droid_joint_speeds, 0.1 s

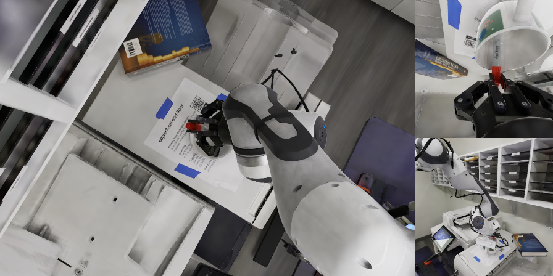R joints 14 27 -25 -131 131 145 -147, 583 -79 114, 69 21 -69, -29 96 0, 21. Camera 505 -16 1117, 4 -5 -100, -90 -43 -1

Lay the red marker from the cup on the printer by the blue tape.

[0.03, -0.21, -0.01, -0.04, -0.16, 0.15, 0.13, 1.00]
